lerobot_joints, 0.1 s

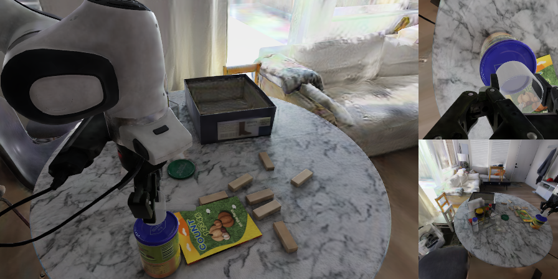R joints -8 1 -20 -135 1 137 28, 444 -237 174, -1 1 -100, 84 54 0, 47. Camera 226 -515 573, 67 46 -58, 58 -82 1
{"j1.pos": -7.6, "j2.pos": 0.6, "j3.pos": -20.5, "j4.pos": -134.9, "j5.pos": 1.0, "j6.pos": 136.5, "j7.pos": 27.8, "grip.pos": 52}

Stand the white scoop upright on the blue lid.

{"j1.pos": -7.7, "j2.pos": 3.3, "j3.pos": -20.3, "j4.pos": -136.2, "j5.pos": 2.1, "j6.pos": 141.1, "j7.pos": 27.0, "grip.pos": 7}
